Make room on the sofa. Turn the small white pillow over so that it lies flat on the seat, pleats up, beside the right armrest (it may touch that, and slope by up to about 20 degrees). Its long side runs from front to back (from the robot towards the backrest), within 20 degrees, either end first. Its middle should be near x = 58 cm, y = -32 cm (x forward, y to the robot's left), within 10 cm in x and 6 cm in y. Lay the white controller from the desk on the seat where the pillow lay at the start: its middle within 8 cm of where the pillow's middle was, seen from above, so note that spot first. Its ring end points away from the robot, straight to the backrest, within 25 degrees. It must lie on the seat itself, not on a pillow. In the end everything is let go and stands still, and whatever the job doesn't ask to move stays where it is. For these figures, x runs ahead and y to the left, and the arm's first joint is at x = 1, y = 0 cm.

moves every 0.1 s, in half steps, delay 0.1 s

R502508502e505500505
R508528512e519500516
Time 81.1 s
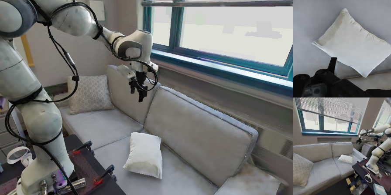C527 R488605454488599508446487583082e403504382

R517560526496500499500e540500536
R527600542494500497500e564504559
R530640555491500496500e588510584
R531678561489500496500e606520608
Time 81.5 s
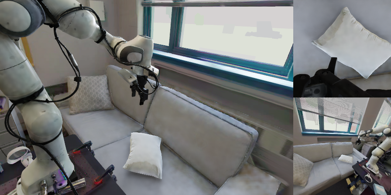C527 R490616458488599506445488583082e410505388

R525708562487500493500e618536628
R515732558485498493500e624554642
R501750549485496493500e622574652
R485760536483494491500e614594658
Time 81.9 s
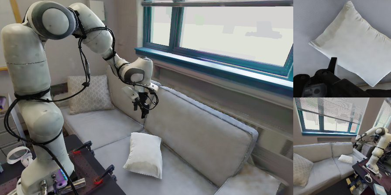C527 R491648466490600501444494583082e425511406

R472762519483494491500e602614658
R459756502486492489500e589628651
R448744486488492490500e573640642
R442726475490490490500e557644627
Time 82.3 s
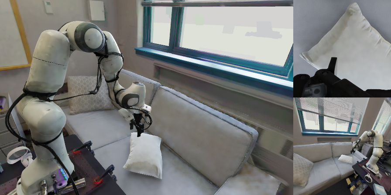C527 R484682467493600494441501581082e438524425

R437704466491490492500e542644612
R442676462495492493500e529636593
R450644464497492493500e518620575
R463610470499494494500e512596555
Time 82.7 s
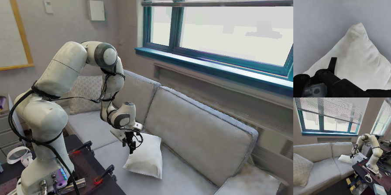C527 R472712460496599488436506577082e444543441

R479572484e505566536
R494538499e500538520
R504514509
R510502512
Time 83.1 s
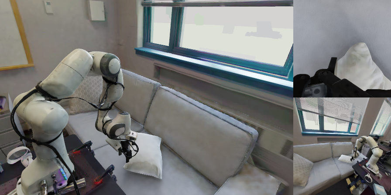C527 R467724455497599487434508575082e446554447

R508498512
R506498509
R503498507
R501500504
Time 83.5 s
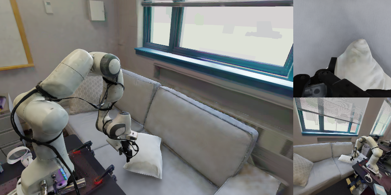C527 R468724457498599488435508575082e446555447

hold
hold
hold
hold
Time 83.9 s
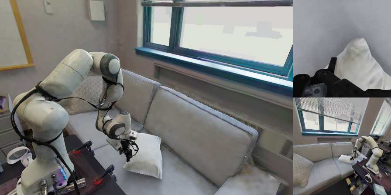C527 R468724457499599488435508576082e446556448

R503526496e505524507
R502582492498502500500e519580520
R497636483e530634526
R493650482e532648524
R492620486e526618515
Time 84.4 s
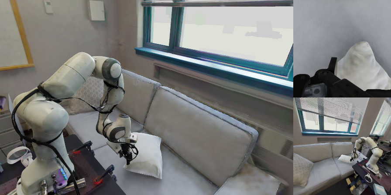C527 R468732455499599487436509576082e447562450

R496576497
R503534507
R506508511
R504498511
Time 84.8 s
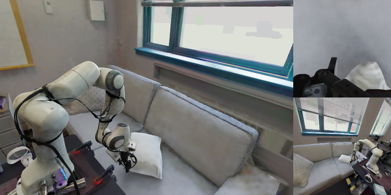C527 R467745453500599487436510576082e448575452

R501498506
hold
hold
R496498499
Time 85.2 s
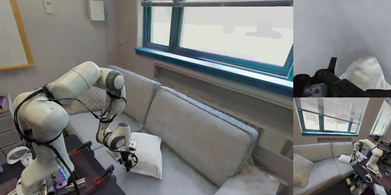C527 R468745454500599488436509576082e449576452

R494498501
R494496501
R496496501
R498496500
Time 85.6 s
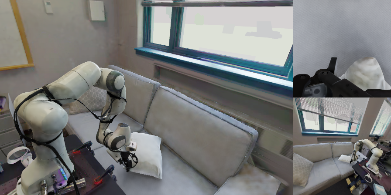C527 R467745454499599488436509576082e450576451

R498496498
R498496498
R498496498
R498498498
R499498496
R499498496
hold
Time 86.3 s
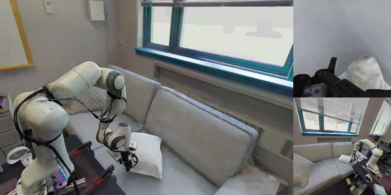C527 R467745455499599488436509576082e450575451

hold
hold
hold
hold
R500500500500500500460
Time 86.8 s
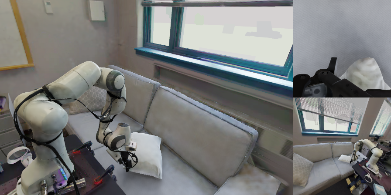C527 R467744454499599488436509576082e450575451

R502500500500500500460
R502500500500500500460
R502500500500500500460
R500500500500500500460
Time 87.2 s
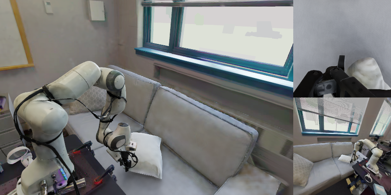C527 R467744454499599488436509576059e450575451

R500500500500500500460
R500500500500500500460
R500500500500500500463
R500500500500500500472
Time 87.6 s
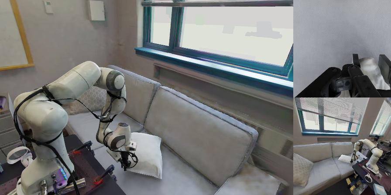C527 R467744454499599488436509576024e450575451

R500500500500500500480
R500500500500500500489
R500500500500500500493
R500500500500500500493
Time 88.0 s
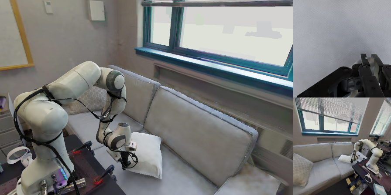C527 R467744454499599488436509576007e450575451

R500500500500500500493
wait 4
R507456507504500499495
R514410513507500497495
R519368518509500496495
R523340521509498494495
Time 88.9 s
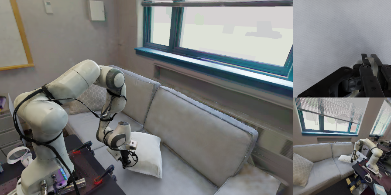C527 R468740455499599489437508577006e450570450

R523326517509496494495
R522322512509496496495
R528326503509492496495
R535332499509490494494
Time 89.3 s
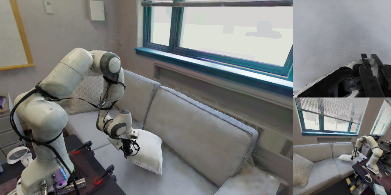C527 R472718459501600493438506578006e447550444

R551342487509488494494
R563348481511486494493
R579358472511482494493
R590364466511478494493
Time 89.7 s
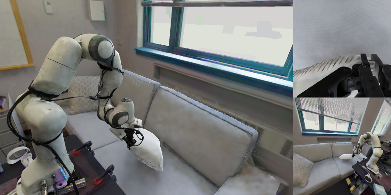C527 R479697458504600497435505576007e443532431

R597370462511476494493
R601374464511474494493
R602376465511474494493
R604376467512472492493
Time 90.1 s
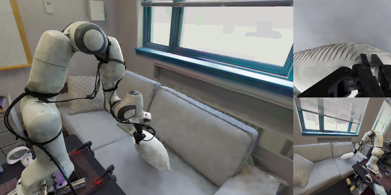C527 R493680451505600502428502569007e442521415

R608376470512472492493
R611378474514474492493
R612378477513476494493
R614380479513476494493
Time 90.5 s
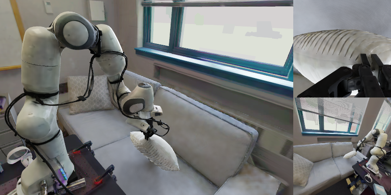C527 R507664443506600507420501560007e438514401

R614380481514474492494
R615380483514474492494
R586414496511482494494
R555446509509488496494
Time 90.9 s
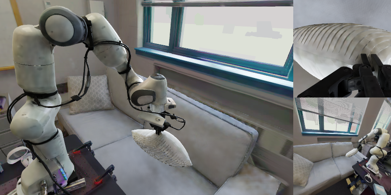C527 R522648436507599512414500551006e433511396

R531474520507492497494
R517488526507494497495
R517490526507496497495
R518490522507498497495
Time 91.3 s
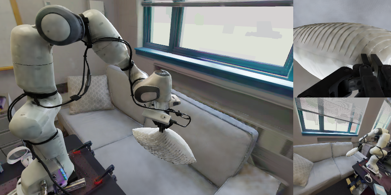C527 R525644436507599513412499548006e432510395

R519490516505498497495
R519494510
R513498505
R508504502
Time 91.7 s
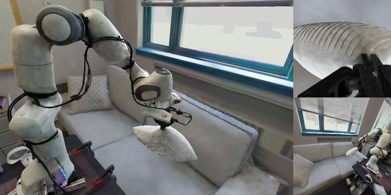C527 R527642438508599515412500547006e433510395

R502506500
R500506500
hold
hold
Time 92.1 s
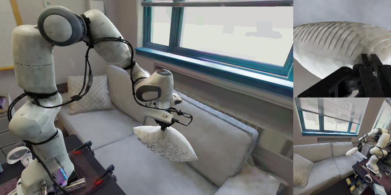C527 R527643438507599515412499547006e434511395

hold
R521496484487494504495
R541496467472488507495
R556496450459484512495
R569498440452484515495
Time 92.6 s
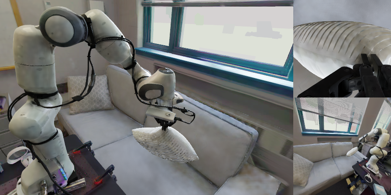C527 R531642435504600507409501541006e437512395

R575502439450484515495
R578504442448484515495
R578504442446484514495
R578502442444484514495
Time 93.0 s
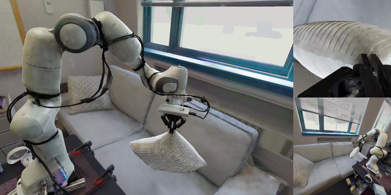C527 R539641428497599488405501531005e444516397

R581502440445484512495
R583500439443484511495
R583504439443482509495
R583510439442480507495
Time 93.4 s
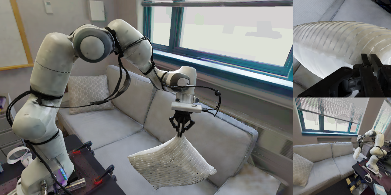C527 R548641420492593465402500522005e454525402

R585520441442478505495
R584528443440476505495
R577536458440476503495
R571538469443474501495
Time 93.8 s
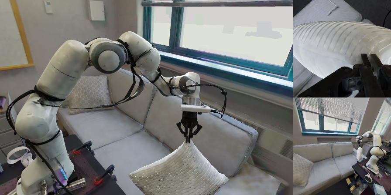C527 R558646414493582444401499511006e463537409

R554536506445476500495
R540530536450476496495
R525520562460480494495
R517512572469484494495
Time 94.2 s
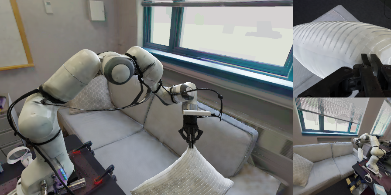C527 R562655416498570429400497500006e468550418

R512506574475490491495
R516494544480494490495
R518500542486496489495
R516508546494498491495
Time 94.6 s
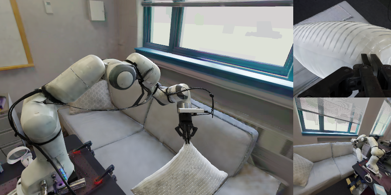C527 R562660429502567426400496494005e469559425

R511516557498500491495
R505512546497500493495
R502520553502502492495
R501526559507502493495
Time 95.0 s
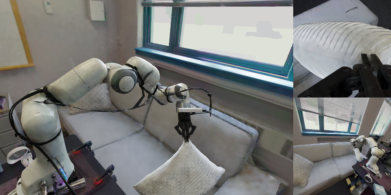C527 R563664437504569428400498492005e469564428

R501538571514504492495
R501532557512504492495
R502544562516504491495
R503556568520502492495
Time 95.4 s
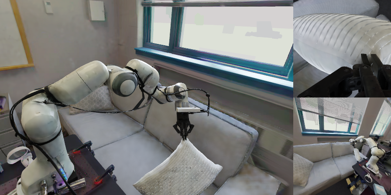C527 R562668445504574433400497492006e469568429

R504566576524504490494
R504554556518504491494
R504560552520504492495
R504568552524504490495
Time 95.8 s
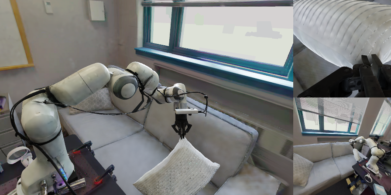C527 R561675455505581441400499491006e469571430

R503580560528506491495
R500566541520506492495
R499574536522506494495
R499584536524504492495
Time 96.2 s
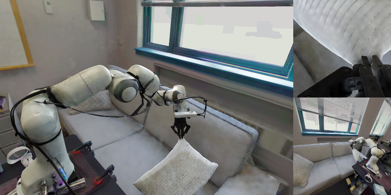C527 R561683463506588453400501490006e470574429

R498596540530504493495
R495576526522504494495
R492580519522504494495
R492586519523504494494
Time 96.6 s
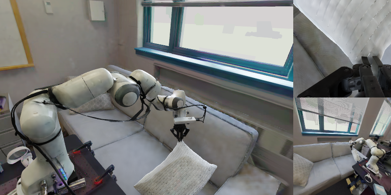C527 R562695469507594466401504491006e472578427

R490598520529502495494
R488580512521504496494
R486586508521502498494
R486592508525500499494
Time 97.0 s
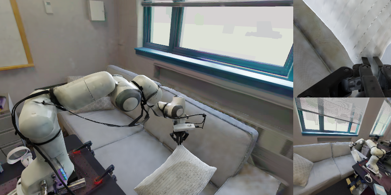C527 R563705472508597478401507492006e474582424

R486604511529498497494
R484584507521498498494
R483590505522498500494
R480592508524496501494
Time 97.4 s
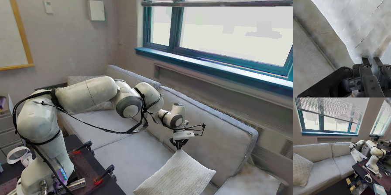C527 R563715473510599491401509494006e476587420

R480590508522496500494
R481592504520496500494
R483584503518496499494
R487576506516496499494
